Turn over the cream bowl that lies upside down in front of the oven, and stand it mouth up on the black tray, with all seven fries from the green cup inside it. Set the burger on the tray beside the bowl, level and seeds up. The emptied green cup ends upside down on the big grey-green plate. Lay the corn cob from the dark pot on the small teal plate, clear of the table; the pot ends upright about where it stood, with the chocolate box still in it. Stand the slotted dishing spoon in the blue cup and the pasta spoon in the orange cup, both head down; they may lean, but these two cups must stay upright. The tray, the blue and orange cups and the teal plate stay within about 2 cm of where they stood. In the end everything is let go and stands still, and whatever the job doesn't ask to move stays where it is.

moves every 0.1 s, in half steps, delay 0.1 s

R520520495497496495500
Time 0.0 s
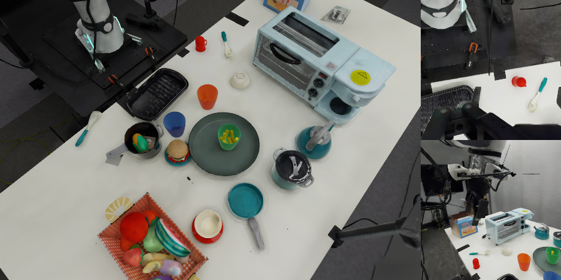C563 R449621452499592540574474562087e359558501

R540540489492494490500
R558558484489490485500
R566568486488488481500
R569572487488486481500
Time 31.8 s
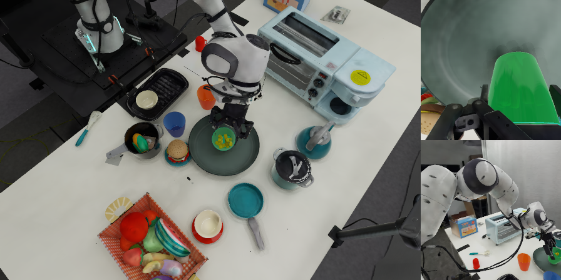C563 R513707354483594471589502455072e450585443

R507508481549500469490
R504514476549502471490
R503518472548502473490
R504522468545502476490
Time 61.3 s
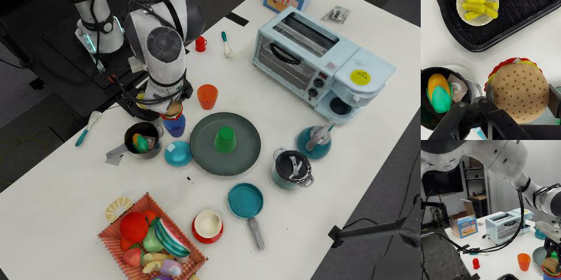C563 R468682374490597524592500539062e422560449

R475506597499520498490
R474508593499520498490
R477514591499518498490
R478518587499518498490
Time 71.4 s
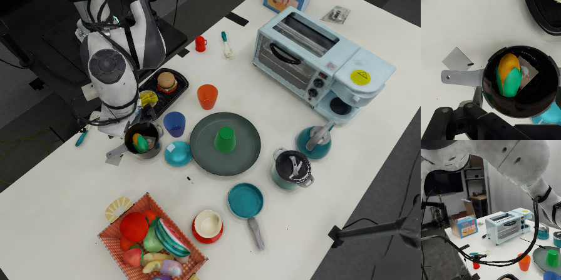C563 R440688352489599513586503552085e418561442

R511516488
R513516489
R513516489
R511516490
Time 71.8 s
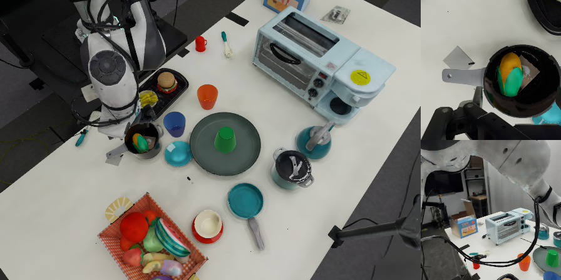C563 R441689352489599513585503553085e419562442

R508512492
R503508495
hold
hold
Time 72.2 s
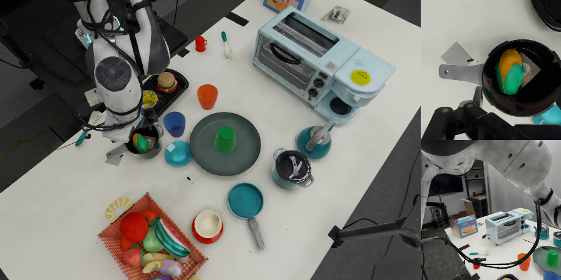C563 R442691350488598513584503554085e421564440

R500494502
R499494504
R499494504
R499496504
R499496504
R499496504
R499496504
R499496504
R497498503
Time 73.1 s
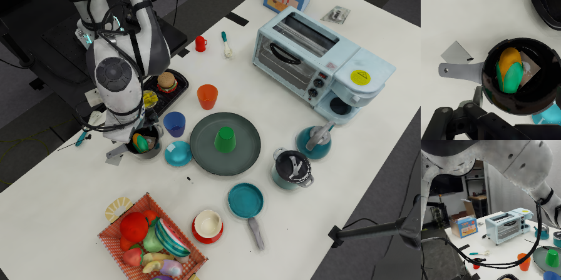C563 R442691350488598513584503554085e421564440

R497500503
R497502503
R497502503
R497502503
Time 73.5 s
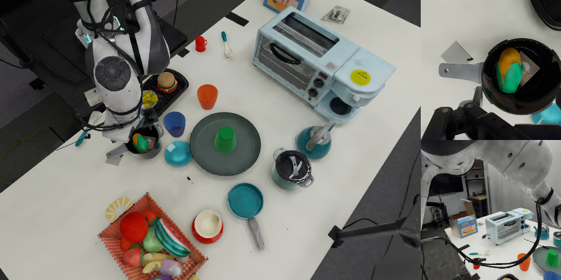C563 R442690350488598513584503554085e421563440

hold
hold
hold
hold
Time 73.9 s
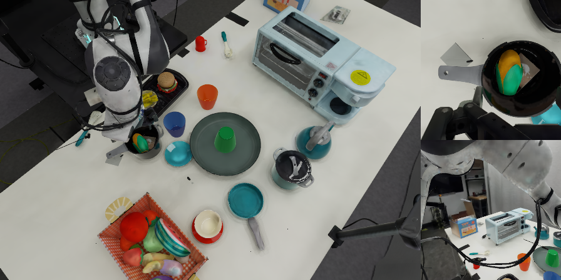C563 R442690351488598514585502553085e421563440

hold
R500502498498500501465
R500504498498500501465
R500514500487502495468
R498524501474504487479
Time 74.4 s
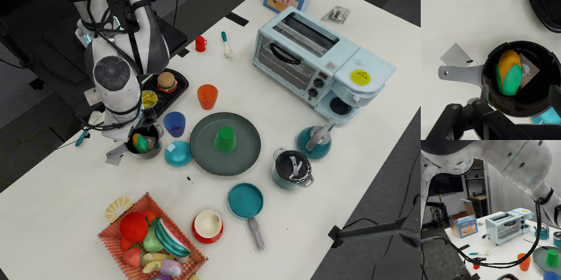C563 R442691351489599513585503553062e420563441

R498534508471506484489
R498540516475506483500
R502540517485504488500
R505542512492502492500
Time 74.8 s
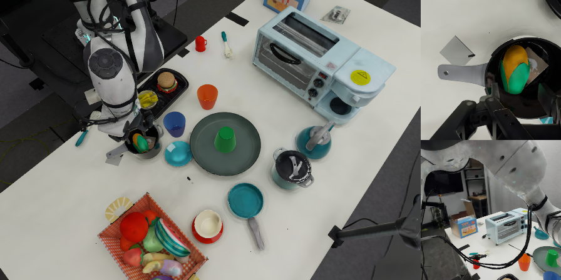C563 R440697351495600500586504550051e419561442

R507544504495500495500
R509546496
R506540491
R503542488
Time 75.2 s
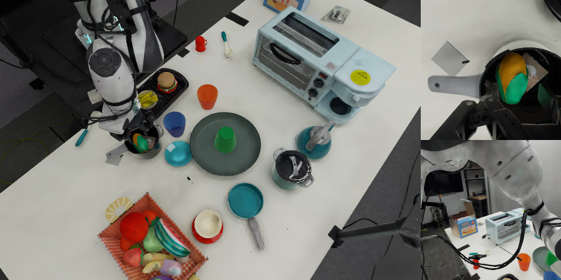C563 R440701353497600499587503550051e419562442

R503540486
R503538486
R503532486
R505530487
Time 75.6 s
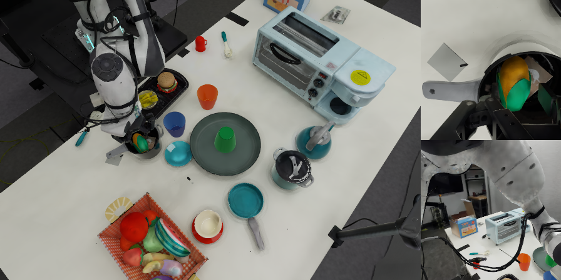C563 R440705353497600499587503550051e421563441

R505528487
R506528485
R506528485
R506528485
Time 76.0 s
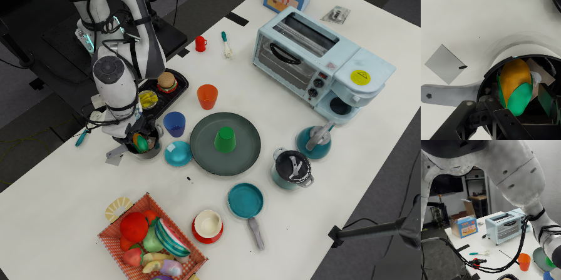C563 R440707353497600499587503550051e422564440

R506524485
R506520485
R506516485
R506514483
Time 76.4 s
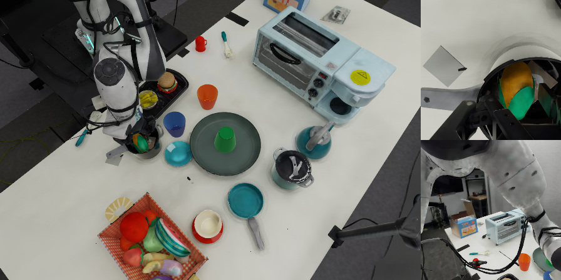C563 R440709353497600498587503550051e422565439

R506512485
R505510487
R504506493
R503502497
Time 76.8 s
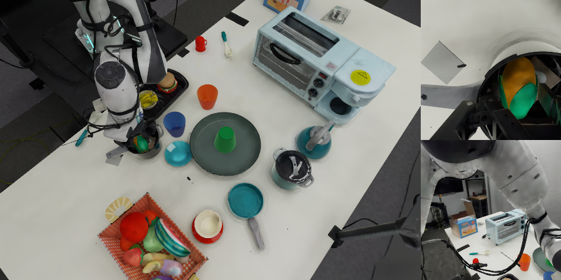C563 R441710351497600498586503550051e423566437

hold
hold
R500496502
R500498502
R499498504
R499498504
R499498504
R499498504
R499498504
R499498504
R499498504
R499498504
R499498504
R499498504
R499498504
R500498502
R500496502
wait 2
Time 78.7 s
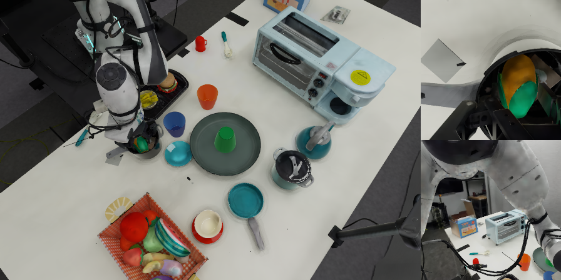C563 R441710351498600498586503550051e423567437

hold
hold
hold
hold
R498502500502500500460
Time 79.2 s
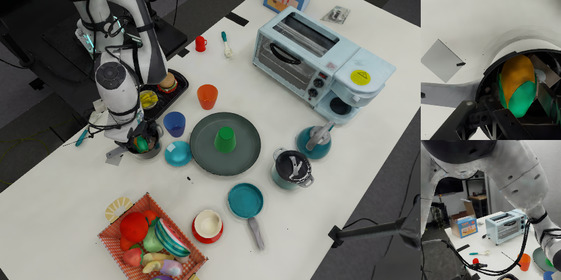C563 R441710351498600498586503550051e423566437

R498504500502500500460
R498506500502500500460
R498508500502500500460
R500484500501500502460
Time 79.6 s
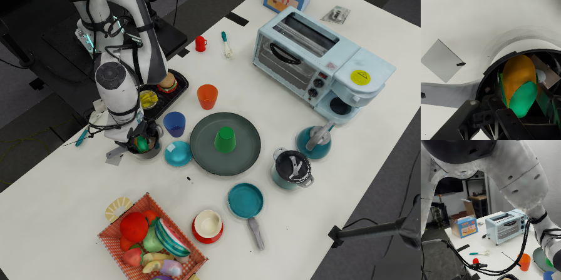C563 R441710351498600498586503550045e423566437

R500458500501500502460
R500438502
R501422504
R502418507
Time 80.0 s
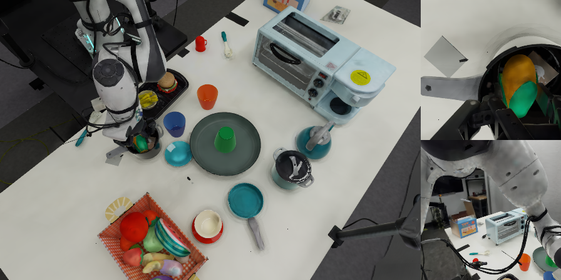C563 R441704350498600497586503551045e421564440

R501418511
R499422512
R497424512
R495446511
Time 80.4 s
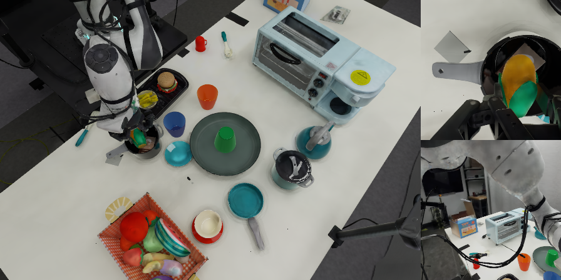C563 R442693350499600498586502551045e416560444

R495468511
R496486509
R494496507
R495500505500502506490
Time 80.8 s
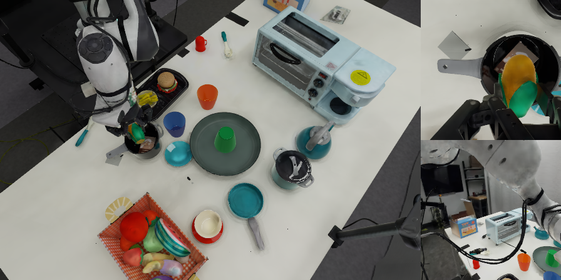C563 R442689351500600498586501551045e413558447

R495498505500502506490
R497498503
hold
hold
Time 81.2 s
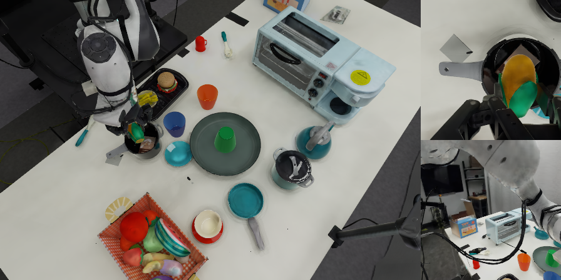C563 R441689352497600498586503551045e413557447

hold
hold
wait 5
R529496493502486499490
R555492487505470497490
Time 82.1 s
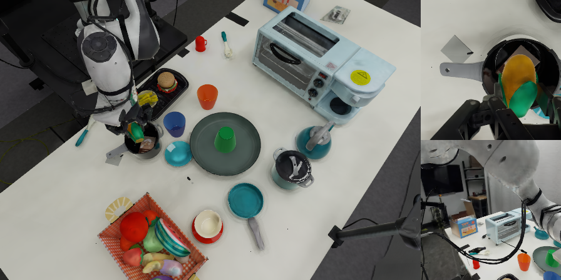C563 R441689352497600498586504551045e414557447

R581492481507458496490
R595496477508450494490
R600508472508450492490
R602516466508450492490
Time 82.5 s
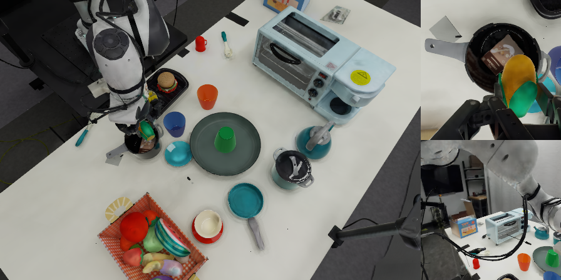C563 R453685351499600500573501568045e416559446

R598528465508452492490
R596536463508454492490
R587556466508460492490
R576572468508466492490
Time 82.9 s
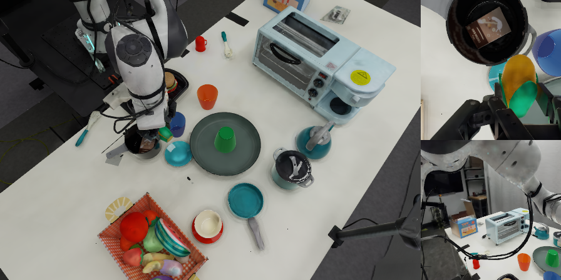C563 R465685349500600503559498581045e421562443

R552594474506474493490
R530610479506480493490
R517594482504486493490
R513590481502490492490
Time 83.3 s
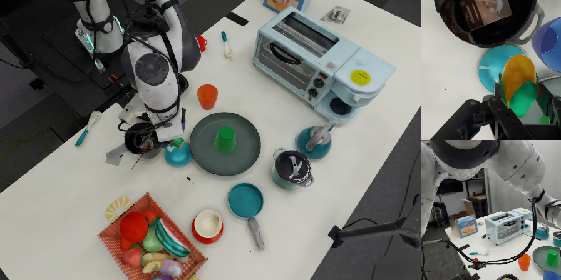C563 R471696348500600507548494588045e427569437

R514580479500492492490
R517568482498494491490
R517566482498494491490
R517562484498496491490
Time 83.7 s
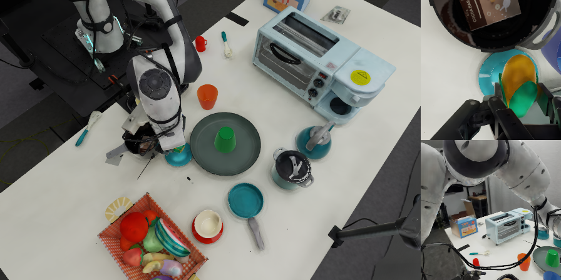C563 R471703348500600507546494589045e429573434

R517558484498496491490
R514548485498498491490
R514544485498498491490
R512542485498498491490
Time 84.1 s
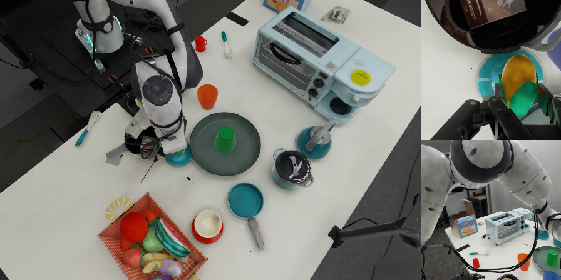C563 R471708347500600507545494589045e431575432

R512544485498498491490
R512540485498498491490
R512542486498498491490
R514542487498498491490
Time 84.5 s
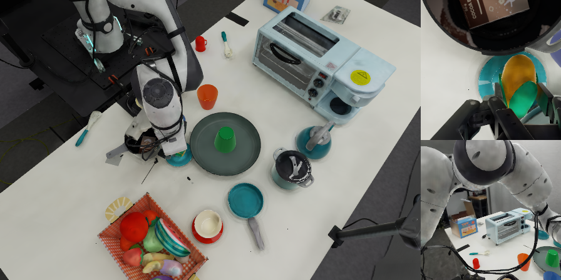C563 R471710347500600507545494589045e431576431

R514538487498498491490
R512534486498498491490
R512530486498498491490
R512526486498498491490
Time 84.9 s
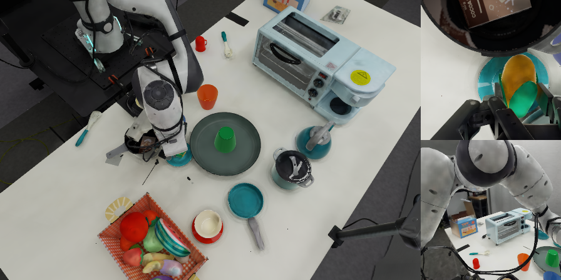C563 R471712347500600507545493589045e432577430

R512526486498498491490
R512526486498498491490
R509524490498500493490
R504518491
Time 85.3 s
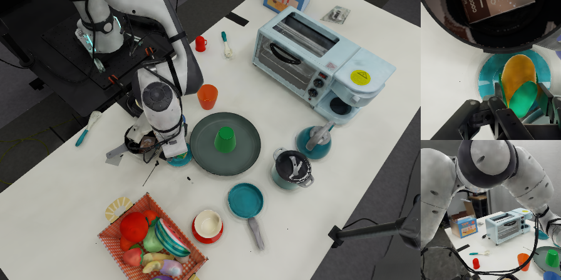C563 R472714346503600507544493589045e432578430

R503508495
R504502499
hold
hold
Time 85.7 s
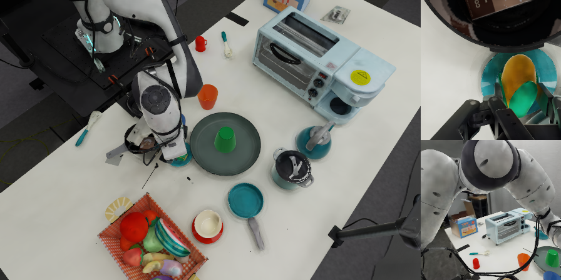C563 R473715345504600506545493589045e432579429

hold
hold
R500500502501500502515
R500498502501500502515
R500498502501500502515
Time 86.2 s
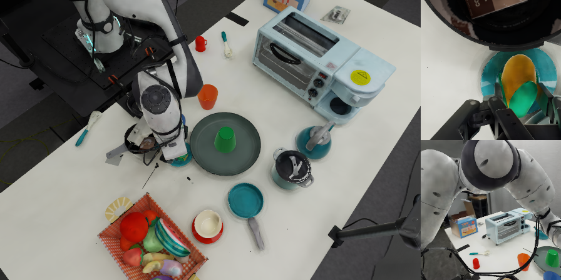C563 R473715345504600506544493589050e432579428

R500494502501500502510
R498490501
R498486500
R498468501
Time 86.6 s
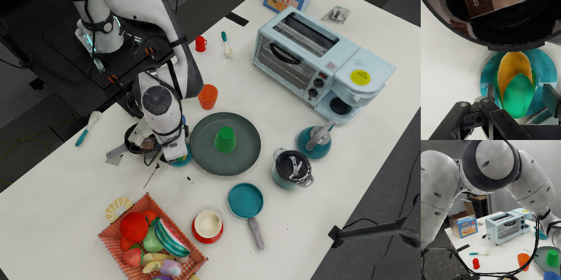C563 R473716345504600506544493589060e432579428

R498452501
R495434503
R490416508
R476408513503506503500
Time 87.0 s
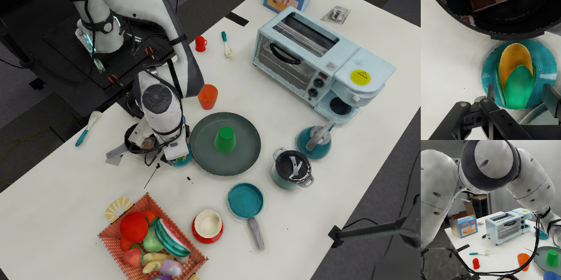C563 R475712344505600505544493590060e431578429

R465404516505508505500
R445410523507516506500
R428416531508524508500
R412426538510532509500
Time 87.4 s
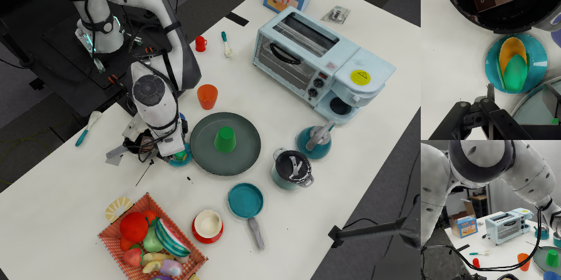C563 R472701343507600506548491587060e428573432

R403430541512536509500
R398436544512538509500
R396440544513540507500
R396450546515542508500
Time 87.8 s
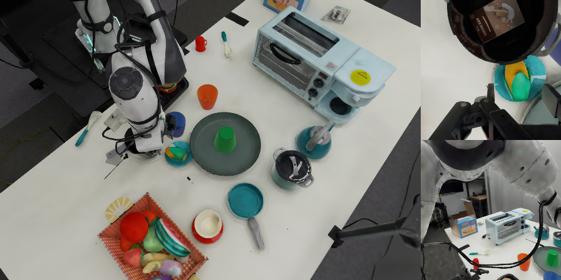C563 R460695344507599509562489578060e423568435

R393456547515542508500
R393464547515544508500
R393470547515544508500
R393474547516544508500
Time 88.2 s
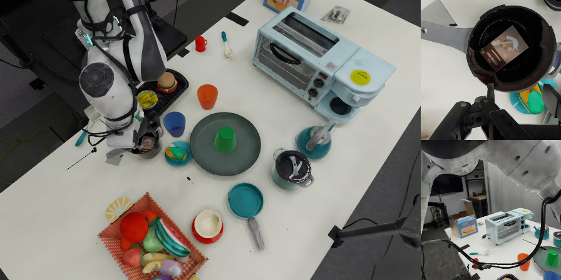C563 R447692346507599512576487563060e418564437

R395476548516544508500
R397480546516546508500
R397482546515546508500
R399488547515546506500
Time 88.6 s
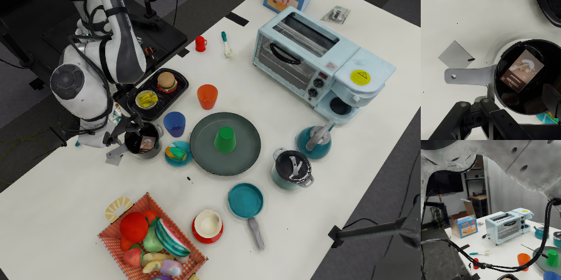C563 R433692349507598516588486545060e414562437

R401490547517544506500
R406494546517544506500
R410498545517544506500
R414504544517546506500
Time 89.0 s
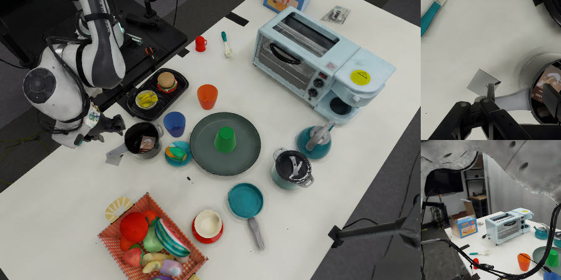C563 R418694351507598520596488527060e410562437

R417508543517546506500
R417514541517544506500
R416520537516544508500
R417524535516544508500
